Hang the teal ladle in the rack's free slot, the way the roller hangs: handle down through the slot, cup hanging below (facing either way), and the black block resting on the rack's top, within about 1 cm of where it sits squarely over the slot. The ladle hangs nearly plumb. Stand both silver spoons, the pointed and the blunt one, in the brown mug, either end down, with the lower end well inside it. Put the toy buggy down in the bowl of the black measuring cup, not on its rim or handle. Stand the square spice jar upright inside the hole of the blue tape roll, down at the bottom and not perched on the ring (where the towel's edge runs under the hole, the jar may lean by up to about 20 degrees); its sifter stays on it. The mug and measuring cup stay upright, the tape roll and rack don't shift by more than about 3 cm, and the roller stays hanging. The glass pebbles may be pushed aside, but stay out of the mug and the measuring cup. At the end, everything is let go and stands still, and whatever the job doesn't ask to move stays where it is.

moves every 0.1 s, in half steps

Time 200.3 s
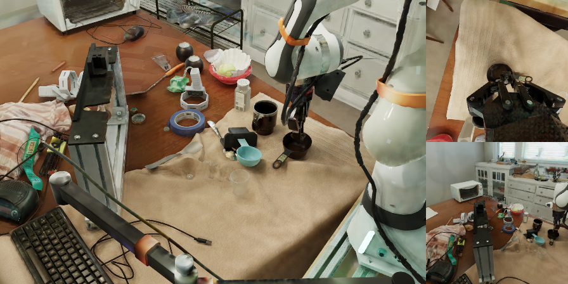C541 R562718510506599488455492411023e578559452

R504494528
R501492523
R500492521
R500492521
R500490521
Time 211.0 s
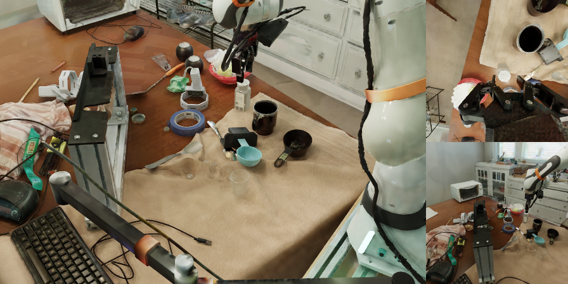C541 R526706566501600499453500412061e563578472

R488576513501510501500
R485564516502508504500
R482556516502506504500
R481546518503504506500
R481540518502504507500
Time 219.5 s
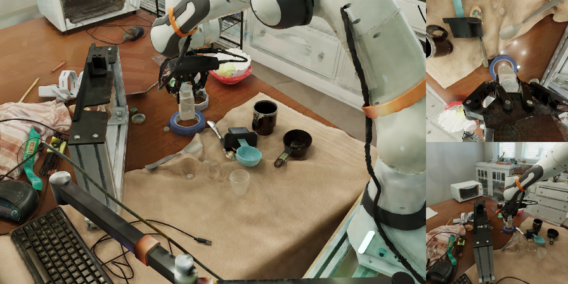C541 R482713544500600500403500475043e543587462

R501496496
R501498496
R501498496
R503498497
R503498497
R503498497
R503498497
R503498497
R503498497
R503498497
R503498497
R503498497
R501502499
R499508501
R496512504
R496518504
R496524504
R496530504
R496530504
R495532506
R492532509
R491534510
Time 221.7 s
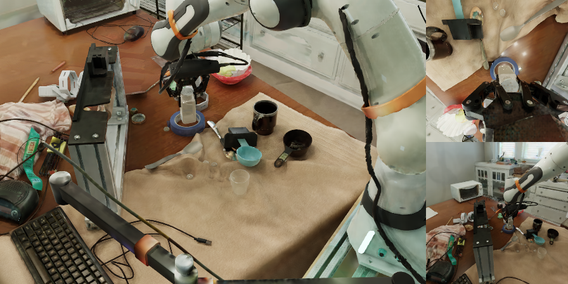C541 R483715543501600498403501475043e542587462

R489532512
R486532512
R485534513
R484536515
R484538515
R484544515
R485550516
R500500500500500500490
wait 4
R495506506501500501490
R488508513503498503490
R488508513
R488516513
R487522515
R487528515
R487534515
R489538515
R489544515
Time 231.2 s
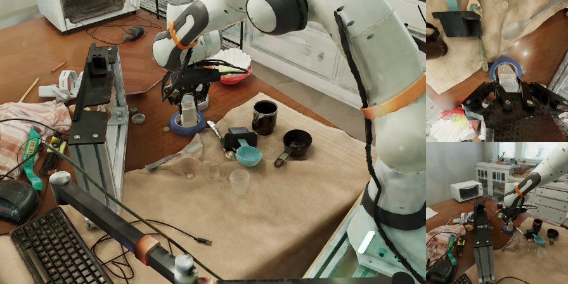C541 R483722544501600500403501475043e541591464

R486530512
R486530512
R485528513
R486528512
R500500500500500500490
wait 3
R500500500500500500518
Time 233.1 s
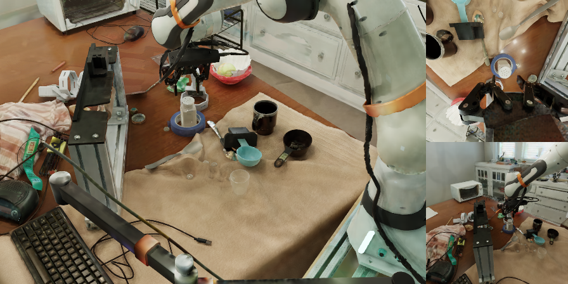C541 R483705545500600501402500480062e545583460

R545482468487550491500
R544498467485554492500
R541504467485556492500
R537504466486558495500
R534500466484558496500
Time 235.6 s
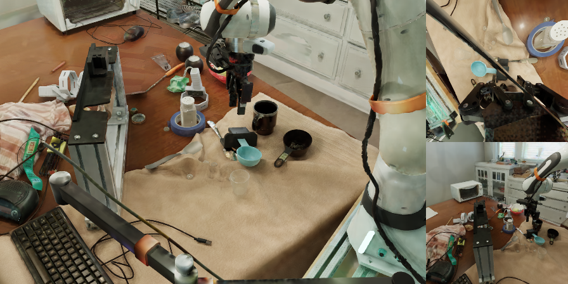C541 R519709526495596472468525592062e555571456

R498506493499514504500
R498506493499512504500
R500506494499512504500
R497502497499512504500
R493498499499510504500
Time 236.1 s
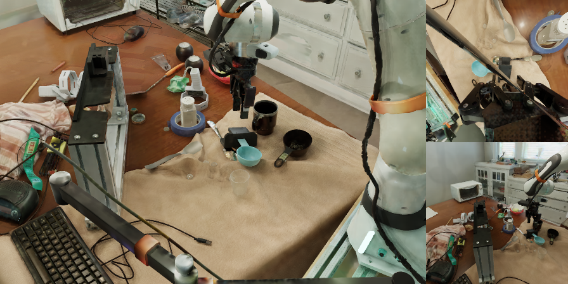C541 R521711524495596472471526592062e555571456

R490496502499510504500
R487494502500508506500
R486494503500508506500
R486494503500508506500
R489494501499506504500
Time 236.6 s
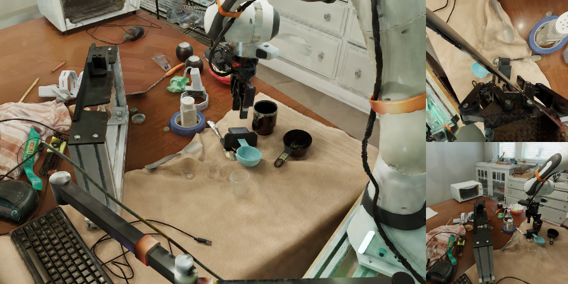C541 R521711524493596472473525593062e555571456

R493496502
hold
hold
hold
hold
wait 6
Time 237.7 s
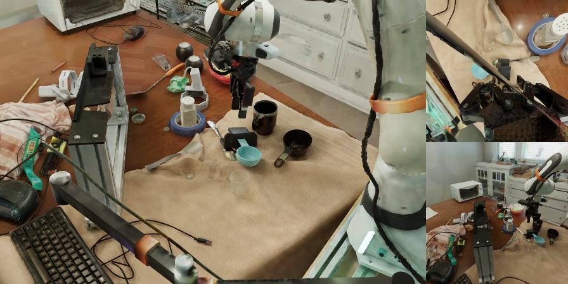C541 R520710524492596472474525593062e555571456

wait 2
R498524496
R500544492501500499500
R501558490
R503562494
R507560495
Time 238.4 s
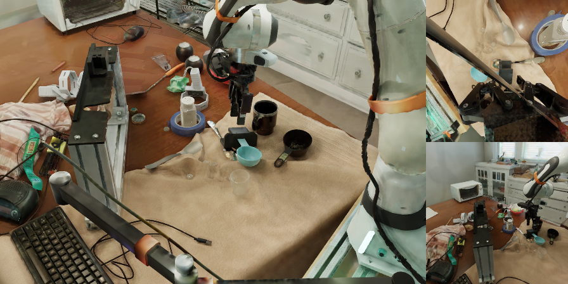C541 R519716522492595471475527593062e554573457

R510552498
R511544499506498500500
R510536501506498500500
R510532501504498501500
R508532500504496501500
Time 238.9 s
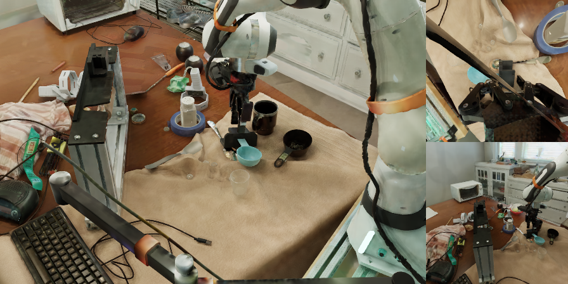C541 R520721521492595471476527593062e552575459

R510532501504496501500
R510532501506496500500
R510526501506496500500
R509522502506496500500
R507516504
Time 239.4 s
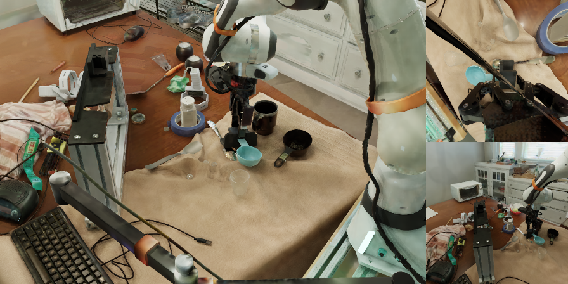C541 R520724520492595471475527593062e551576459

R509514505
R509514505
R509514505
R507512504
R504508501
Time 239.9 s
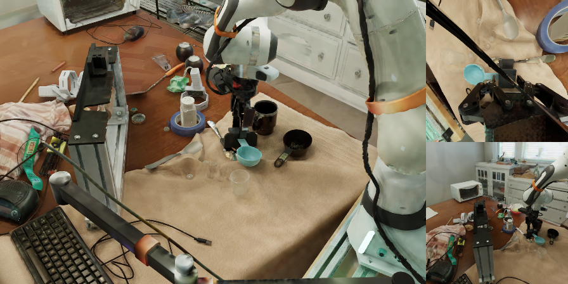C541 R521725521492596472474525593062e551577460

R501504501
hold
hold
hold
R497498500500500500460
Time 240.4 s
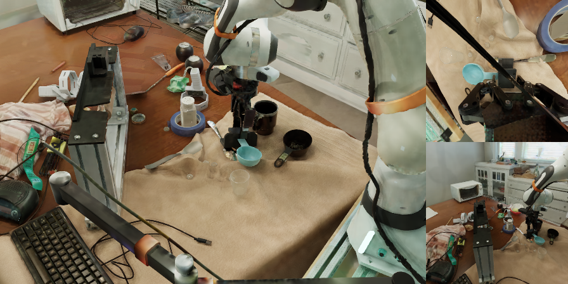C541 R521725521492596473474524593060e550577460

R496498499500500500460
R496498499500500500460
R497498500500500500460
R499498499500502500460
R499498499500502500460
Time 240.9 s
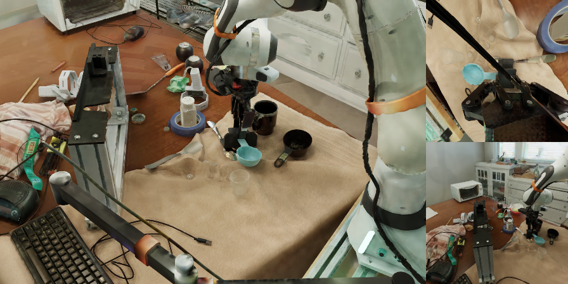C541 R521725521492596473474524593046e550577459

R499498499500502500460
hold
R487482496
R476466494
R460444490501500501490
R449428488503498503490
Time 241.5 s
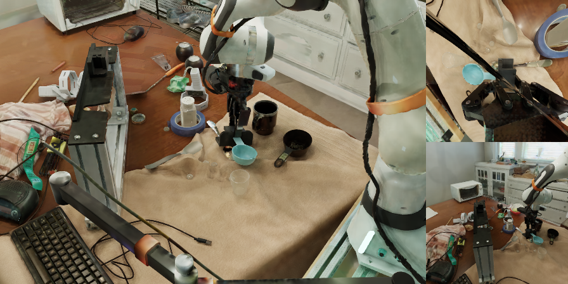C541 R516722520491596474473523594046e551575457

R437402483506494508490
R431384478509492511490
R435380468515486519490
R443384459521482525490
R461404454525480529490
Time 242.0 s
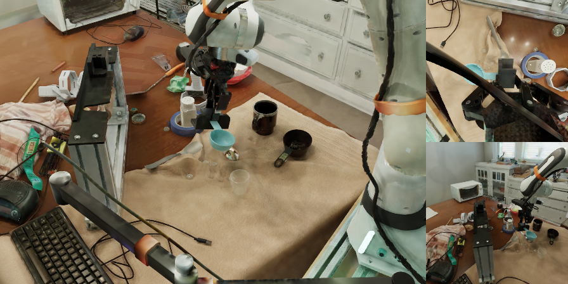C541 R500704517480597483465510593046e556566449

R471424449528476531490
R476438449528476534490
R479444449530474535490
R479446451530474535490
R477446454530474535490
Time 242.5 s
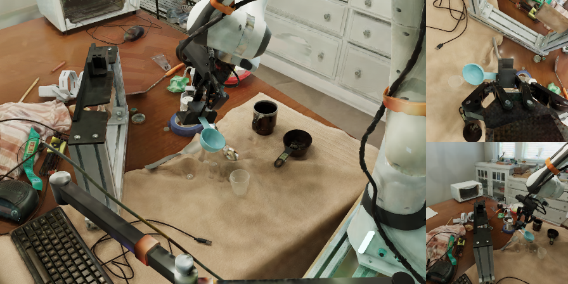C541 R491695509461592496453483587046e566558441

R477444457531474537490
R476442461531474537490
R476440464533474535490
R475440469533474535490
R473438470534474537490
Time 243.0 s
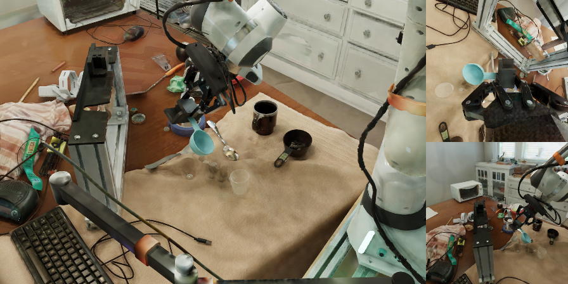C541 R485687501440580505448456573046e572555436

R470438470534474537490
R468438470533474538490
R465436468532474540490
R463436469533474541490
R463434469533474541490
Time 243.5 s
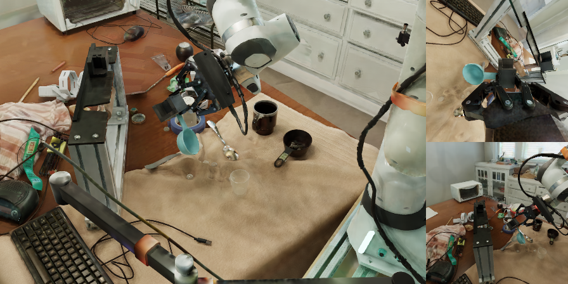C541 R477679494423563509451432554046e577553433

R465434468533474541490
R465434468534474540490
R466434469536474541490
R466434469534476542490
R465436470534476542490
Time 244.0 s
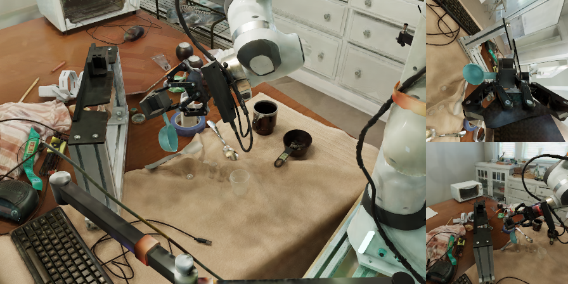C541 R469670487409541505463413531046e579553433

R463440472533476541490
R458448478532478540490
R454460485530480535490
R459474495525484529490
R460486502519488523490
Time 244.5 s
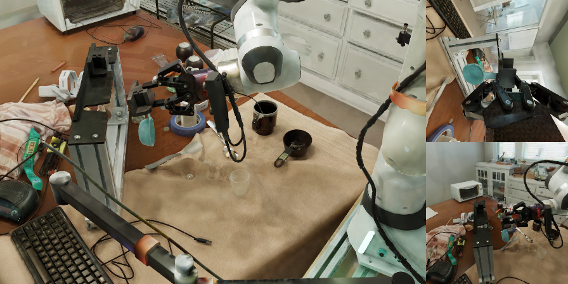C541 R462662480402520498480403511046e577553434

R462490509515490519490
R461490513514492518490
R465492514512494514490
R467494516510494512490
R468494514510494512490
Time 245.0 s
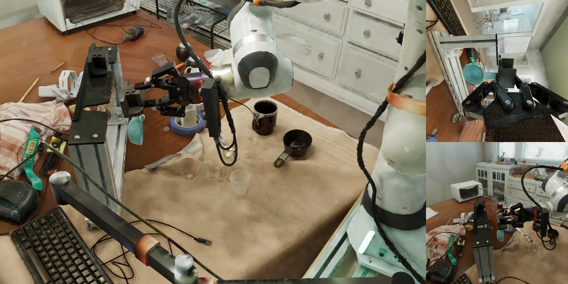C541 R457662480401513494487401504046e572555437

R469492513509494514490
R471492511508494512490
R478494512506496508490
R482494514505498507490
R487492515503498506490
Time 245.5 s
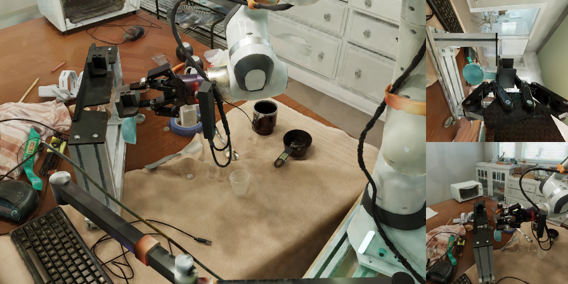C541 R455662480401509493490400500046e569557438

R489492512503498506490
R489492512
R491492510
R492496509
R495498506
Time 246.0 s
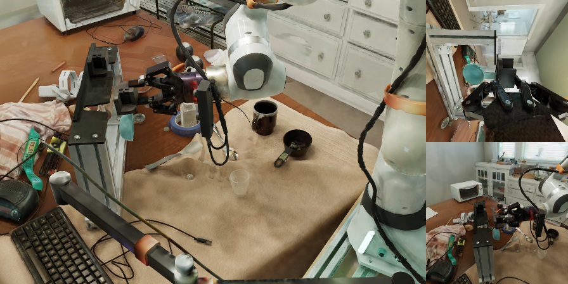C541 R453660481401507493493400499046e568557439

hold
hold
R500500494
R501500496
R501500496
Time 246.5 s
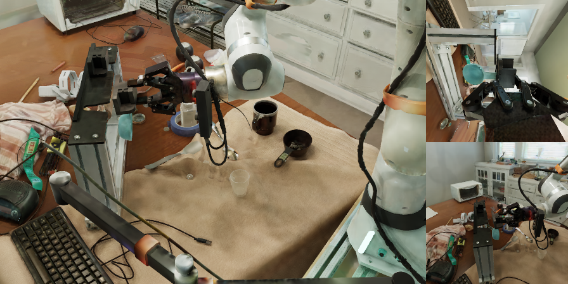C541 R453661481401507493493400499046e568558440

hold
hold
R483500495499498499490
R463500493
R447500492497498497490
R439504496
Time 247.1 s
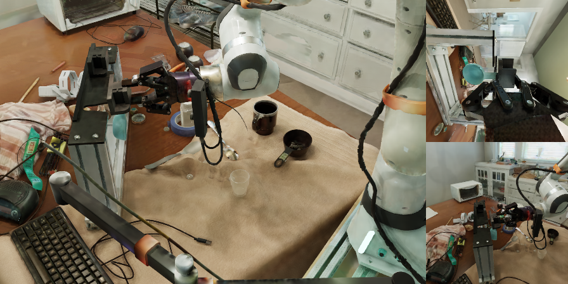C541 R449659480401506490494400498046e566558440

R436510499494502495490
R436512501494504495490
R436512501494506495490
R441512503494506495490
R452512505494506495490
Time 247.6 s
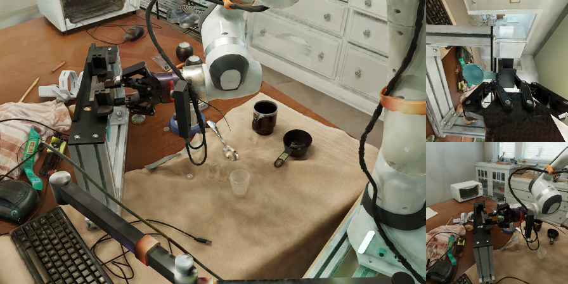C541 R439660478401506488494400498046e561561441

R458512505494508495490
R462512506496508496490
R465510506496508496490
R466510504497506494490
R475510504497506494490
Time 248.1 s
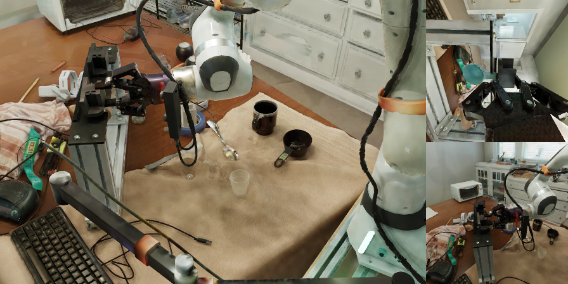C541 R434660478401506488494400498046e558562442

R480516504495508493490
R485520505494508495490
R486524503494508495490
R487520505496506496490
R487516505496506496490
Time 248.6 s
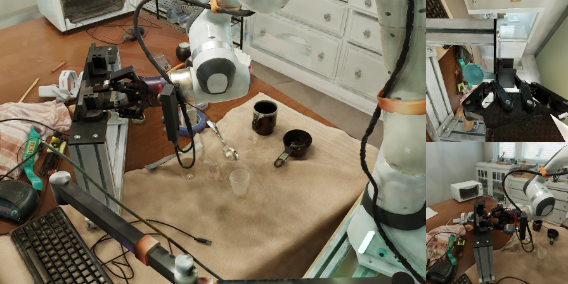C541 R433663478401507489493400499046e557563442

R489510503497506497490
R489506503497506497490
R492506503497506497490
R492506503497506497490
R493506502497506497490
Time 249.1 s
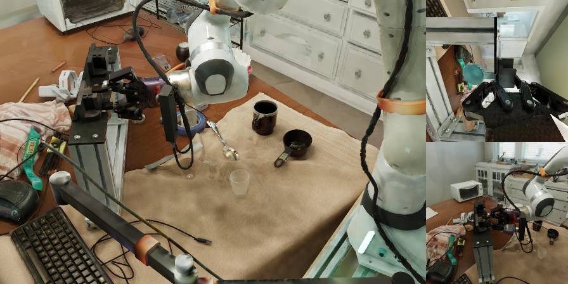C541 R432663479401507490493400500046e556564442

R496506502
R499506501
R502506504
R503506503
R504506504
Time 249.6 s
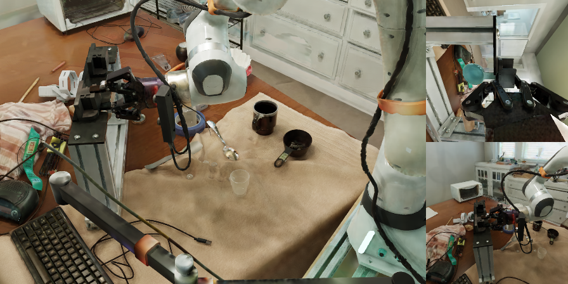C541 R432663478401507491493400500046e556564442

R503506503
R503506503
R503506503
R503506503
R503506503
R504506501500500497517
R506506503500500497517
R504506501500500497517
R501500499500500500512
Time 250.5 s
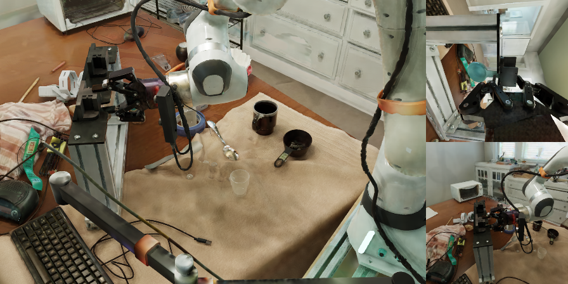C541 R432665480401510492490400501061e555564442

R498490493
R497488492
R521486495
R544486499
R574488502501496499500
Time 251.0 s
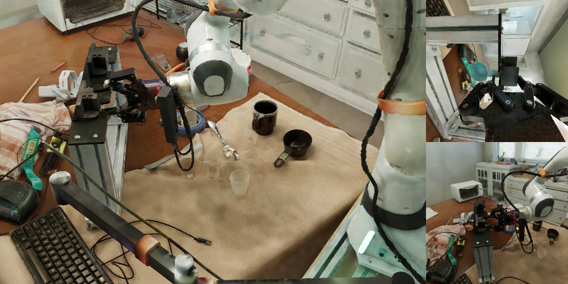C541 R434666480401510493489401501063e556564442

R599486501503494494500
R598484497501492493500
R602492504502490483500
R601500508502488474500
R593504511503488473500
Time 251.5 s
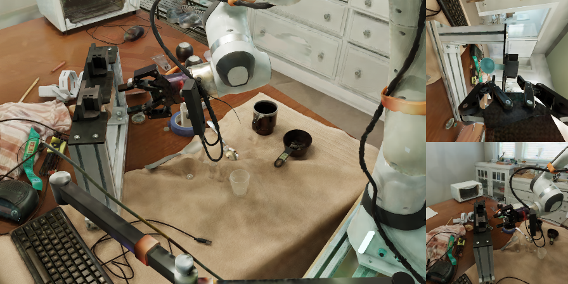C541 R449668483403521489479402499063e564560441

R586514522504486466494
R581526530505486459494
R578536536505484453491
R573540545506484452500
R567542551506482449493
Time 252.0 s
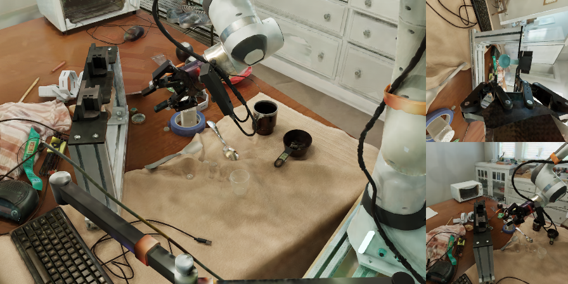C541 R463675491414548482453412493052e569557440

R565544554506482449500
R563546555506482449493
R562552557506484449500
R562560557505484447493
R562566557505484447500
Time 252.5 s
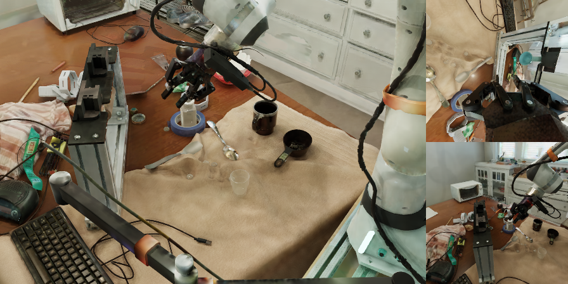C541 R475682501437574477428433483043e568558442

R562568560505484447494
R562568560505484447500
R563568558505482445493
R562566554502482445500
R563568550499482445493
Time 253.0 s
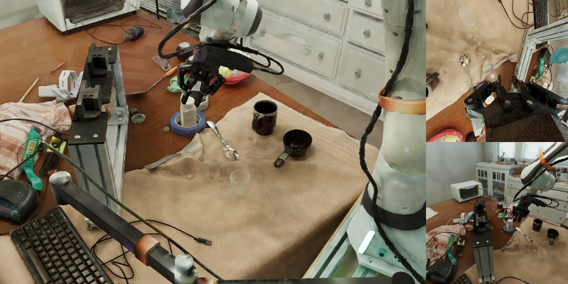C541 R487692512466591478412461473035e562563446

R565568551499482445500
R553556537498486458500
R553560534497488462500
R557566533496488463500
R564568534497488462500
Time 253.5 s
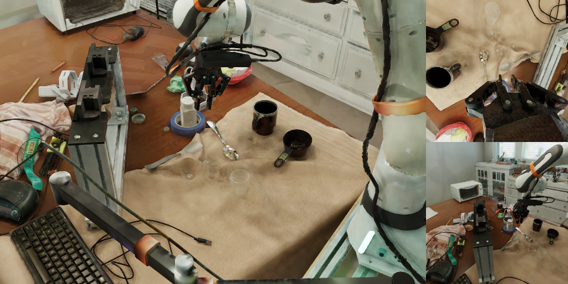C541 R496702521490597479407483466031e553569451

R552554526496490469500
R545552519496492475500
R540546512495492479500
R540544510493494480500
R539540508494494483500
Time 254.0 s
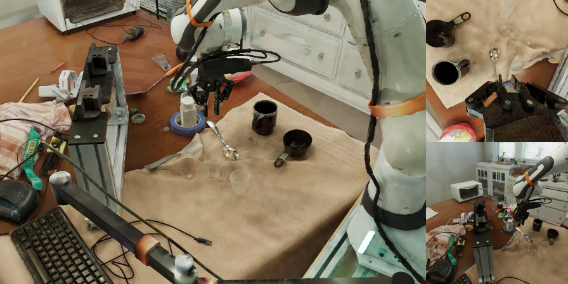C541 R501711525501598480407493463031e547576454

R537534507492496485500
R534528504494496486500
R533524503492496488500
R531520501492496488500
R531520501492496488500
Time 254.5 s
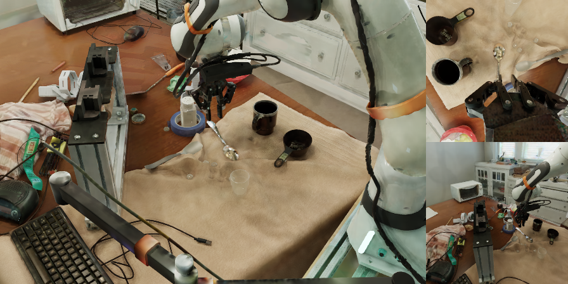C541 R503715527505598481407497462031e545579455

R533520500492496488500
R531518499492496490500
R530512497492498490500
R525508496491498492500
R524506498493498493500
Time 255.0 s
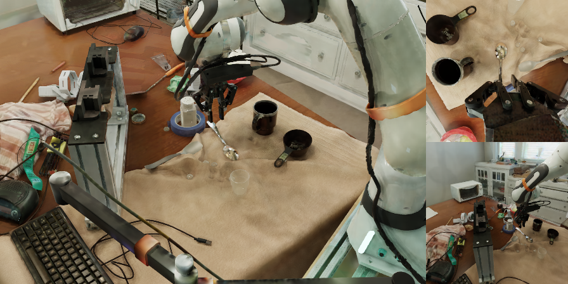C541 R504717528506598481408499462031e544580456

R524504495493498493500
R524504495491498492500
R520504493493498493500
R511504497496498496500
R503502497
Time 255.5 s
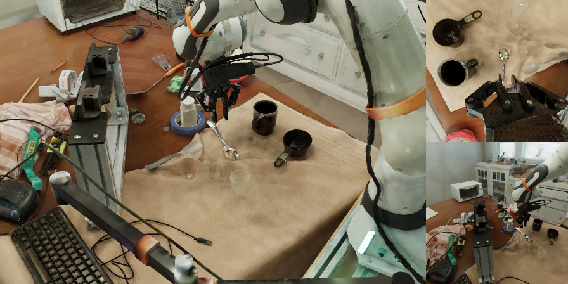C541 R507718528510597478408501461031e544581457

R498502496
R496500496
R497500497
hold
hold
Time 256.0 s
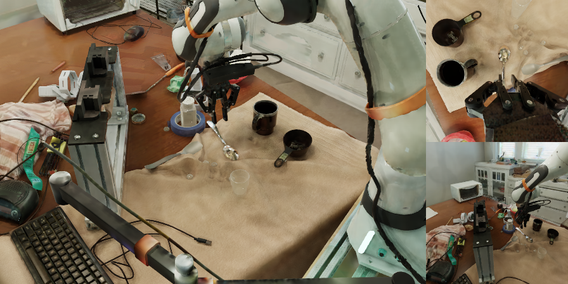C541 R507718527510597478408501461031e544581457

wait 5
R499524501
R499544501
R499560504500502500500
R498564511
R494558513
R492550512
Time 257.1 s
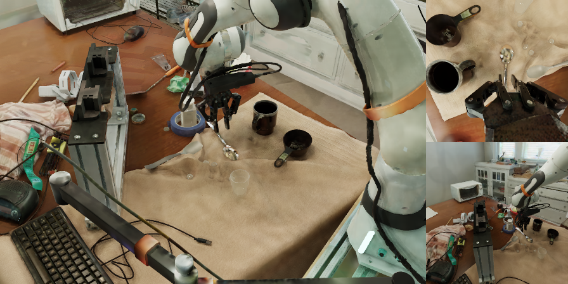C541 R509726526512596476408502461031e542585460

R489540512503502506500
R489532509503504506500
R488528508503504506500
R488528508502504507500
R488528508502502507500
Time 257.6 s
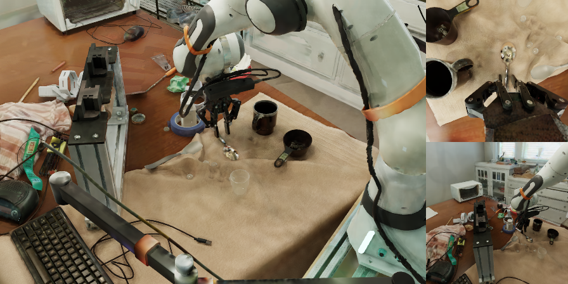C541 R509731526513596476408502461031e541588461

R488528508503502508500
R489522509505502507500
R488516508503502506500
R489512506503502506500
R488508508502502507500
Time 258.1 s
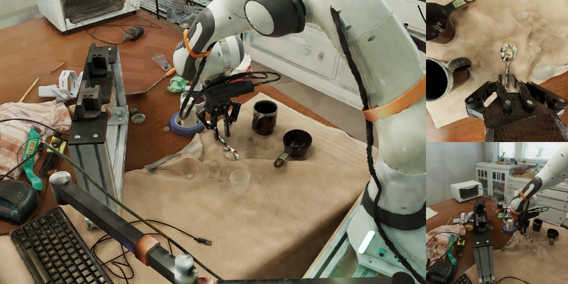C541 R509733527513596477408502461031e540590462

R489508506502502507500
R489508506502502507500
R492508506
R496508504
R500506503
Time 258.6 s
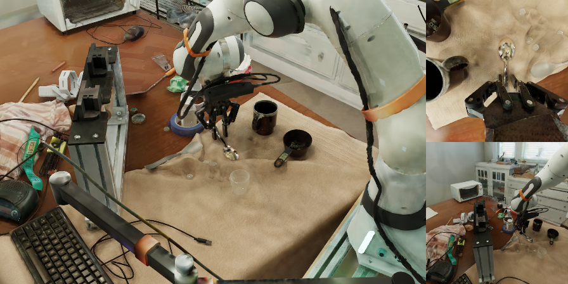C541 R507733527509597477407500462031e540590462

R501506501
R503504503
R504504501
R504502501
hold
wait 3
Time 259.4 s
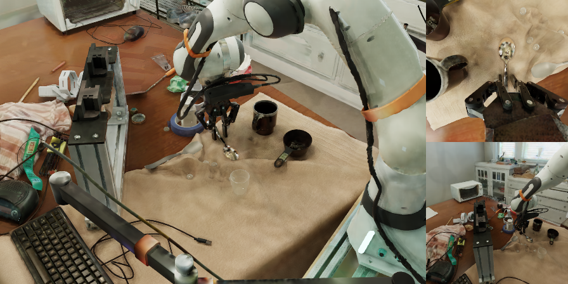C541 R507734527509597477408499462031e540590462

R504502501501500499469
R506502500501500499469
R506502497501500499471
R502502491500500500481
R501502490499500499490
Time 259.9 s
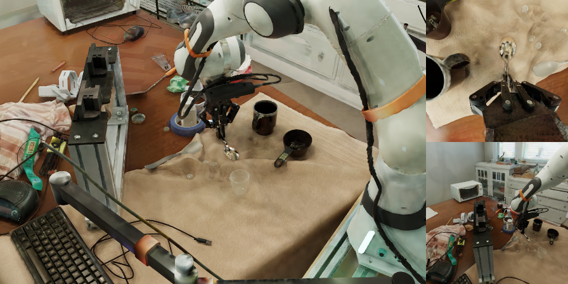C541 R508734529509597478408500462010e540590462

R501500490499500499490
R501500490499500499490
R501500490
R501500490
R501500490
R501500490
R501500490
R501500490
R501476490
R501452490
R502414483
R506378478
R512338473
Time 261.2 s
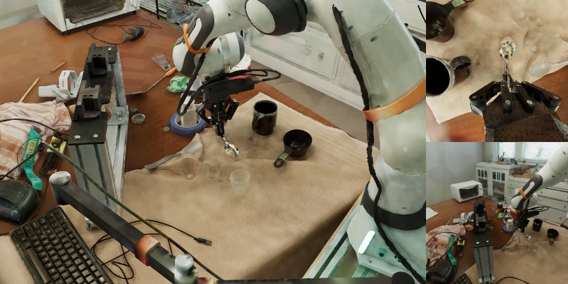C541 R507728527510597478408500461009e541586460

R514362475
R519350471
R527348470502496504490
R533336473506492508490
R534356480514482518490
